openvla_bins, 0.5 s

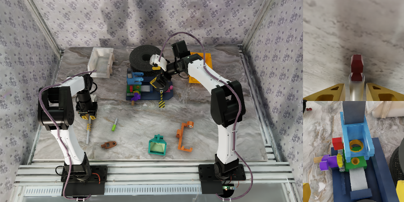R 10 -124 970, -79 20 58, 14 -87 48, 80. L -316 85 1030, -4 71 71, 100 -1 6, 17. Camera 947, -1 -49 -87

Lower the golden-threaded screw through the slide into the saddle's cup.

133 122 133 128 123 131 220 128 126 125 128 128 128 0
